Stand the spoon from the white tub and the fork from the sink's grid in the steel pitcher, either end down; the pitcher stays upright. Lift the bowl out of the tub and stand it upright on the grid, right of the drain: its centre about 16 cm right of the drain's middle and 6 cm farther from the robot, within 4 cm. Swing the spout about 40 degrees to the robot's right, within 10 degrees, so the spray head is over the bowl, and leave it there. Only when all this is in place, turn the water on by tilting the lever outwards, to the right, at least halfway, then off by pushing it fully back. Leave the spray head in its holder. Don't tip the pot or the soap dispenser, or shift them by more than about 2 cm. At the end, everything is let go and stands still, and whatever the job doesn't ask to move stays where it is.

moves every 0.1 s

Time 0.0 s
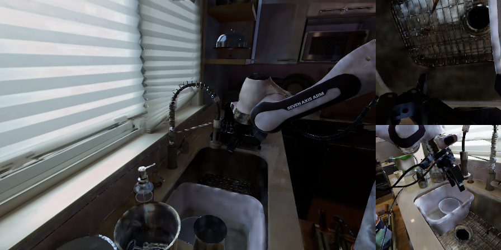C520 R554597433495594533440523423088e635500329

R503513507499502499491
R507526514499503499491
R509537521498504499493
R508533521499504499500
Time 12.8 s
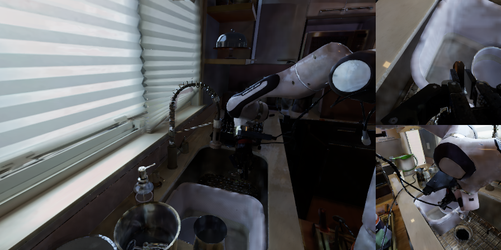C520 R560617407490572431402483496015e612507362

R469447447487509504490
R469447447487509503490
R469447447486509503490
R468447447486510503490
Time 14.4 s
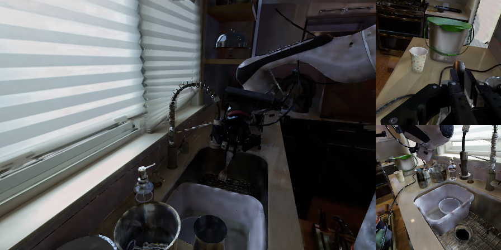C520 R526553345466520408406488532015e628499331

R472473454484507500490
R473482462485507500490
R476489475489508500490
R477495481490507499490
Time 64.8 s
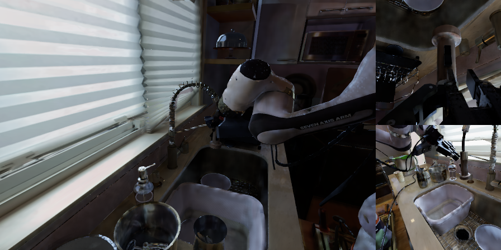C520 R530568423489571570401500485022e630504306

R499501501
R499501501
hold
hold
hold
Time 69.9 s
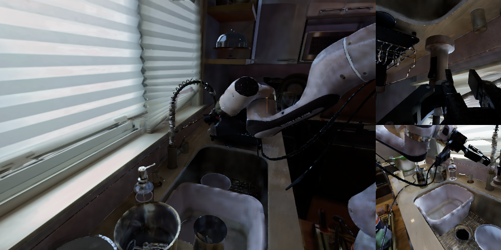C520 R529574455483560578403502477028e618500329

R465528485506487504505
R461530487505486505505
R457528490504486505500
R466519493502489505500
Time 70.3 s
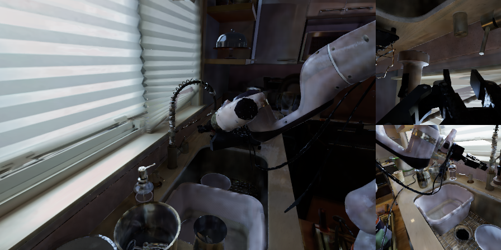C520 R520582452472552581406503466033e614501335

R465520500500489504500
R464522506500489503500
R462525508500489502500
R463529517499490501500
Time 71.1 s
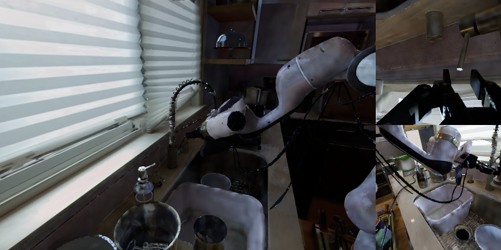C520 R504593462458550576412500452033e612507361

R478522518498494498500
R481520514498494498500
R483518510499495498500
R485516507499496498500
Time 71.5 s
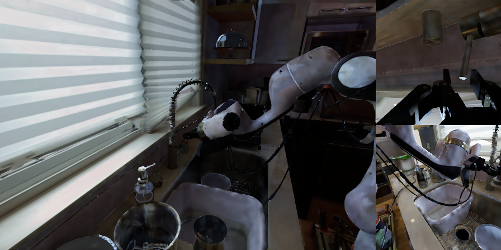C520 R500597468456551574413498450033e612511370

R487514504499496497500
R489513502500497497500
R490512502500497497500
R491513502500497497500
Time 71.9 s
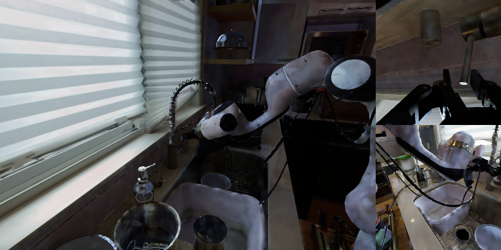C520 R498599470456551574414498450033e611513374

R492512501500497497500
R493511499500497497500
R495510497500497497500
R495509496500497497500
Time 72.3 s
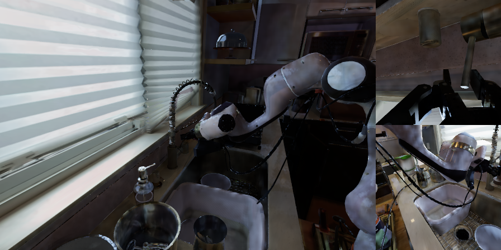C520 R497600472456551574414498450033e610515376

R496508495500497496500
R497508494500497496500
R497507494500497497500
R498505496
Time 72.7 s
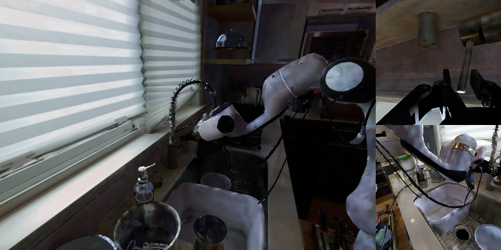C520 R496601471455551573415501448033e609515376

R500502497
hold
hold
hold
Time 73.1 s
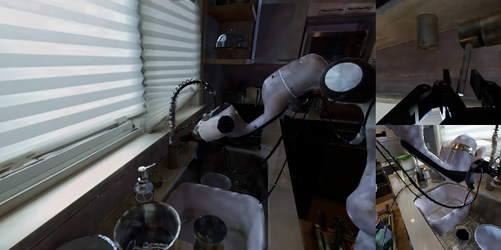C520 R496602471455552573415501447033e609515376

hold
hold
hold
hold
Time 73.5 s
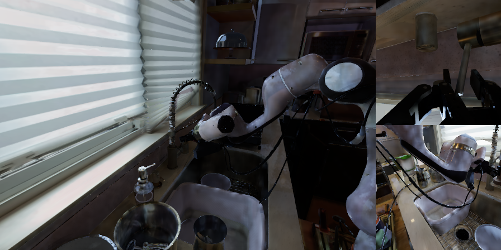C520 R496602470455552572415501447033e609515376

hold
R503501507
R505503514
R504503513
R503506515
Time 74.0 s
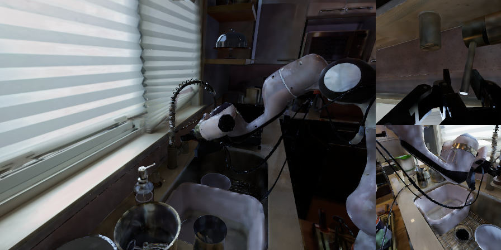C520 R497602472455552572415501447033e609515377

R503507517
R504509519
R504508516
R503509516
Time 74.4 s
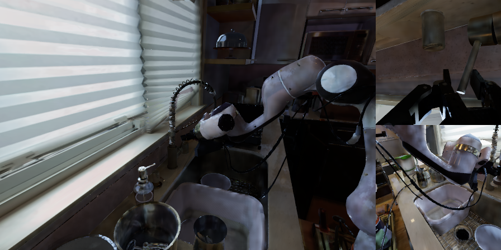C520 R497602475455552572415500447033e609517378

R503509515
R503510515
R504510515
R504511515
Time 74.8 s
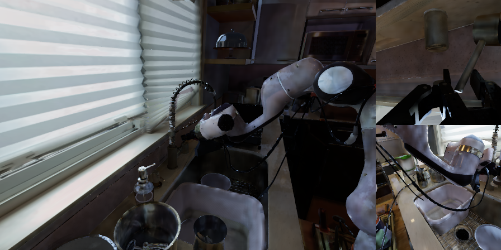C520 R498603477455552572415500447033e609518380

R504509513
R503508511
R503507508
R503507507
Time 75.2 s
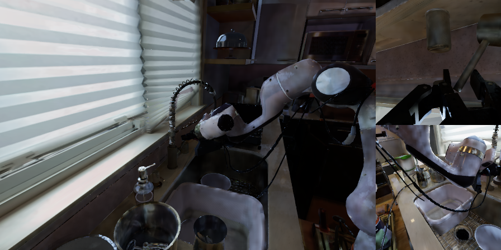C520 R498604479455552572415500447033e609519381

R503506506
R503506506
R503506505
R504506504
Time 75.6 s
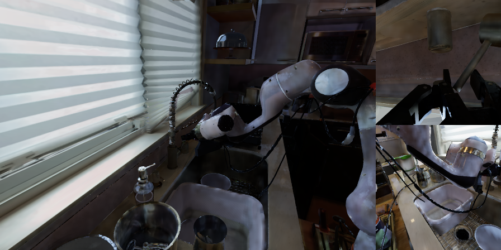C520 R498604480455552572416501446033e609519382

R504505503
R504505503
R504505503
R504505503
R501501493
R498497484
R496495476
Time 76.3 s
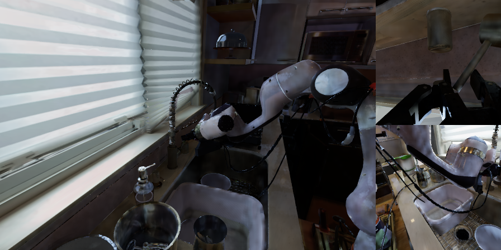C520 R497605479454552572416501446033e609519382

R494492469
R492489467
R490488464
R487490463
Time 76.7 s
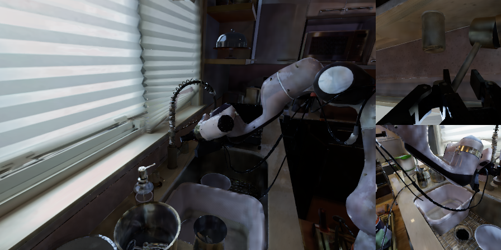C520 R497604476454552572416501446033e609518380

R483491463
R481493463
R478494464
R479495468
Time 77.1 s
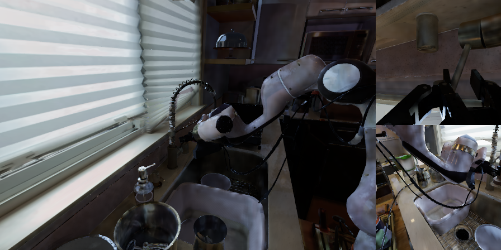C520 R495603471456553573415502447033e609516377

R478494470
R477492472
R476491472
R475491472
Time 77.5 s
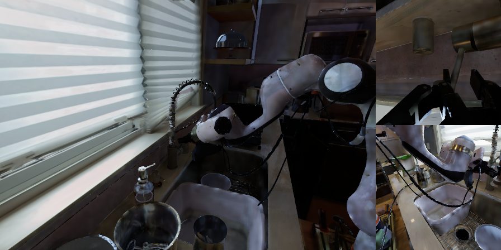C520 R494603468457553573415502448033e608515376

R473490472
R472490472
R471489471
R472489471500498502500
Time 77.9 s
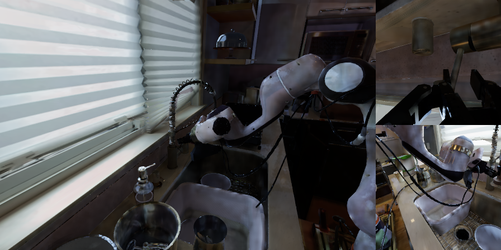C520 R494603468458553574414502450033e608515375

R472489471500497502500
R472489471500497502500
R472489471500496502500
R472489471500496502500
R472489471500496502500
R472489471500496502500
R472489471500496502500
R483489481500496502500
R494489491500496502500
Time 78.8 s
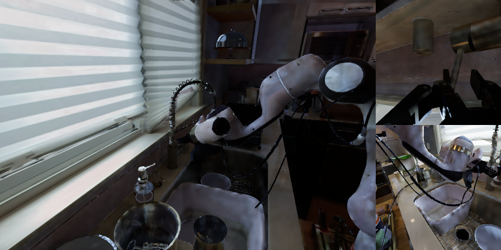C520 R494603468458553574413502450033e608515375

R500489496500496502500
R511477480500496502512
R522465463500498502512
R533455447501500502530
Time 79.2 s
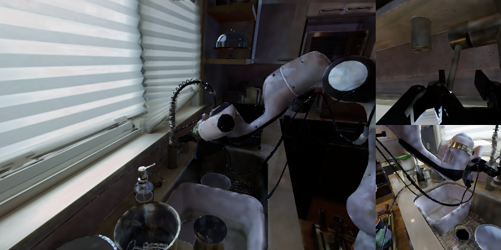C520 R496600465454553571416500446044e609512371

R541449436502501501521
R536461447502503500540
R541463446502504500535
R543465444501504500526
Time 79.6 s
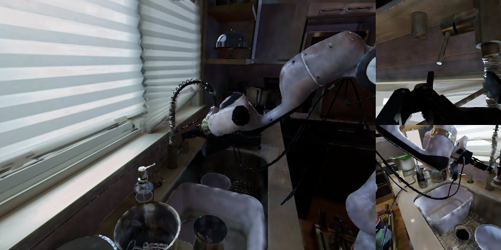C520 R503588451452553570417500444074e612504352

R536474457500504500518
R529481471501505500509
R520490484502504500500
R514497491501503500500
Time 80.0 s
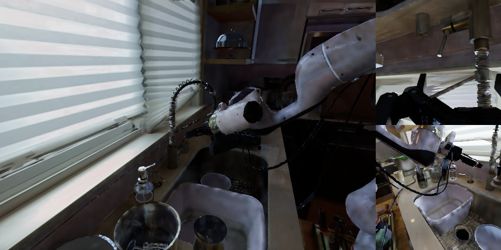C520 R508582443454552572416501445088e614501338

R509500494
R506499495
R504498495
R503496496
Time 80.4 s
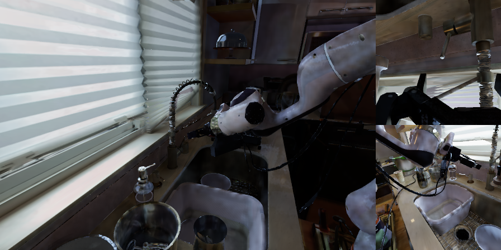C520 R510583442455552572415501447088e614501337

R501497497
R500498498
hold
hold
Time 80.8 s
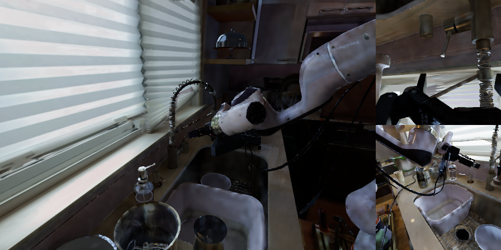C520 R511582441455552573415500447088e615501335

hold
hold
hold
hold
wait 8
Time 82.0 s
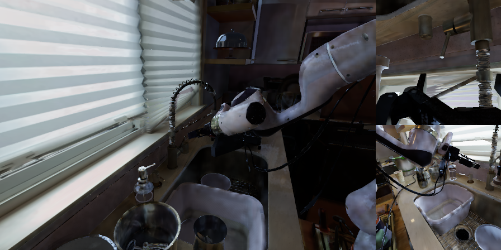C520 R511583441455552573415500447088e615501335

hold
R499498501
R499498501
hold
hold
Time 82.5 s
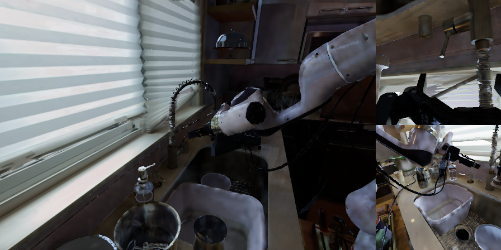C520 R510582441455552573415500447088e615501335

hold
hold
hold
hold
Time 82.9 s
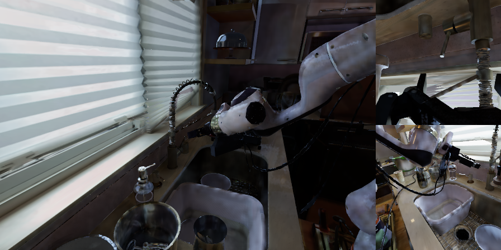C520 R510582441455552573415500447088e615501335

hold
hold
hold
hold
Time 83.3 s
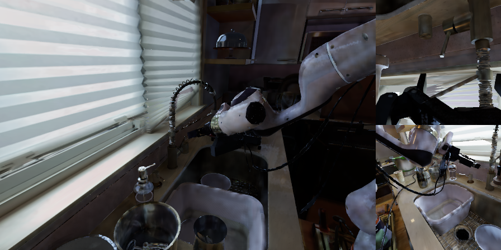C520 R510582441455552573415500447088e615501335

hold
hold
hold
hold
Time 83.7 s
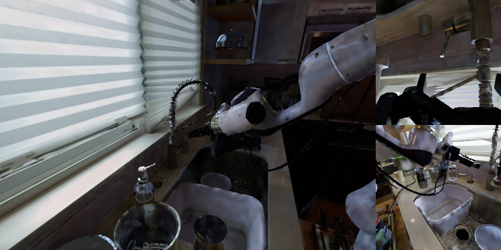C520 R510582441455552573415500447088e615501335

done
